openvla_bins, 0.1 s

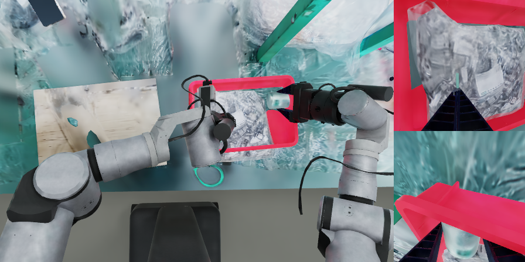R 279 -104 853, -37 -24 90, 5 96 28, 55. L 68 -31 803, 22 -19 96, 97 -9 -24, 3. Camera 849, 10 -8 -99

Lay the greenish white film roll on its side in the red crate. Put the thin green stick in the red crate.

128 128 128 128 128 128 49 128 128 128 128 128 128 0
